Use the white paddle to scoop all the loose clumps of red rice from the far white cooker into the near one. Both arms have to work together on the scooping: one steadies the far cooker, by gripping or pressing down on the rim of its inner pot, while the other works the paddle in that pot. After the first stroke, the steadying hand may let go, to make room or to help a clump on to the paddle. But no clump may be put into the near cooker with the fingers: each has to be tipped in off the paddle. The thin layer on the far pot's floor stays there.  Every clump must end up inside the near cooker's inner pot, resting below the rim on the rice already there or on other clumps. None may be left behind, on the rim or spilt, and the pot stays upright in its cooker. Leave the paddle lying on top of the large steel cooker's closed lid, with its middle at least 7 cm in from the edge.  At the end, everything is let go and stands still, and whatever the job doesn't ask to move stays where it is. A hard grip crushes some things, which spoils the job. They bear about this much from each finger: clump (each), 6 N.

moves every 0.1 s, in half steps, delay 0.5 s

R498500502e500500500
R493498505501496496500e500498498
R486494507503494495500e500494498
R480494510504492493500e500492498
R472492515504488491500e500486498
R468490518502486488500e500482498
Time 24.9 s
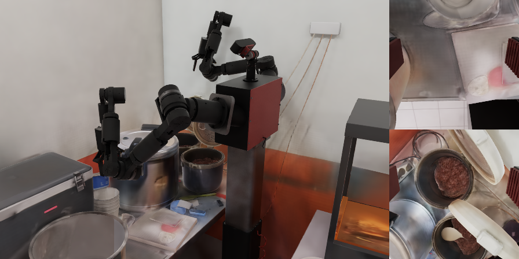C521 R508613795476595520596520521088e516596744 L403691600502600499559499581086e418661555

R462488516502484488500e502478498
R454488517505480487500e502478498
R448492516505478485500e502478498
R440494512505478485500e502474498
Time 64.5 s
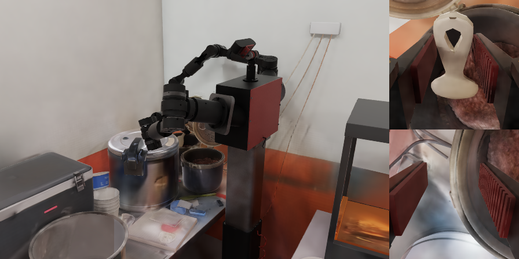C521 R448715784480598508597521485046e526572761 L485702774524557578563552442033e443639624

R498506500 L502506502
R500506500 L502506502
R500506500 L502506500
R500506500 L500506500
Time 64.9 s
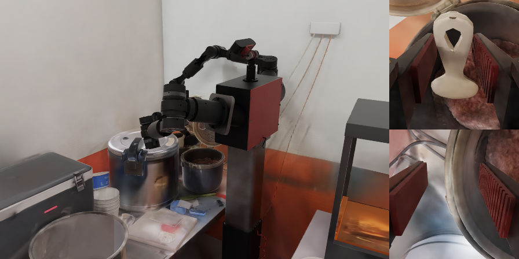C521 R448717784481598508597520485046e525574761 L485705774525557578562553442033e443638625

R498504498 L500506500
R500504498 L502506500e497488505
R500504500 L502506500e497486505
R500506500 L500504500
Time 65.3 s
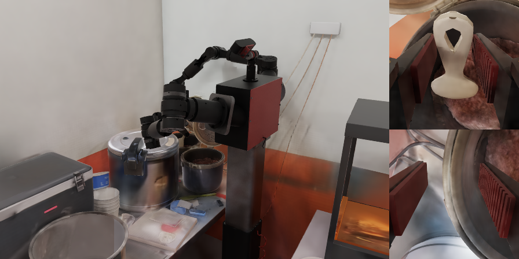C521 R448718785481598508597520485046e525575762 L485706774524557578562553442033e444638625

R500506500 L500504500
R500504500 L500504502
R498504500 L500506502
R498504498 L500506500
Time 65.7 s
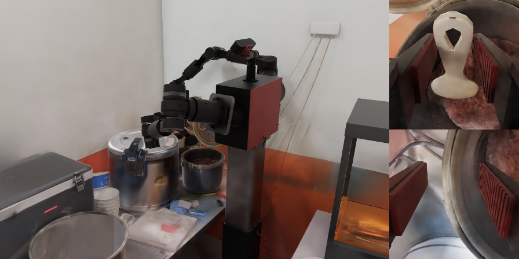C521 R448719785481598508597520485046e525576761 L487708774525558578562552441033e444637625

R500504498 L500504500
R500504500 L502504500500500502490e499490506
Le499490506
hold
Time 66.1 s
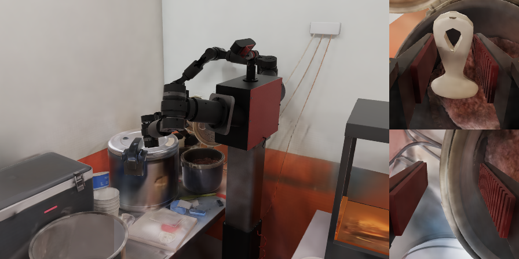C521 R448720785481598508597520485046e525576762 L486708775525557578562553442033e445636626

hold
hold
hold
hold
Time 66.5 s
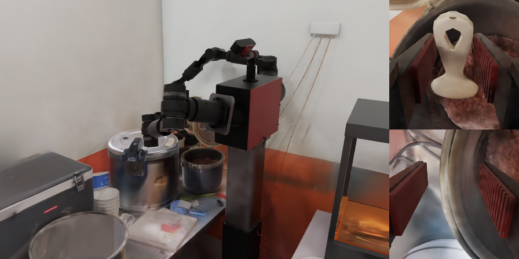C521 R448721785481598508597520485046e525577762 L486710775524558578562552442033e445636626

R500502500500502500466
R500502500500502500466 L500500498
R502500500500500500475 L506508491501508506490
R500500500500500500495 L512514484499514512490
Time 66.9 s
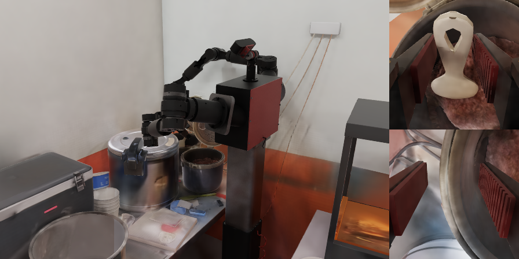C521 R448721785481598508597520485046e525577762 L487709775525558578561553441033e445636627

L508514483499514512490
L508514483499514512490
L497516487496504507490
L489516494
